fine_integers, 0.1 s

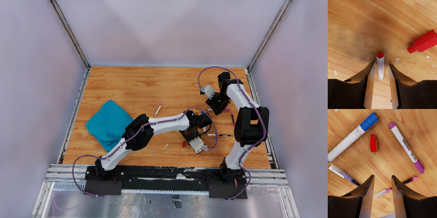R 339 -289 79, 12 17 -98, 81 -59 0, 28. L 230 -116 14, 6 -9 -99, -52 85 -10, 23. Camera -178 -12 970, 51 3 -86, 3 -100 -1
33898,-28897,7854,-27027,-13713,-2861,2767,23032,-11555,1414,-8511,29849,-1530,2323

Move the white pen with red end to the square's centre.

34099,-27640,7667,-27226,-13447,-2958,4458,23041,-11555,1411,-8601,29821,-1533,0
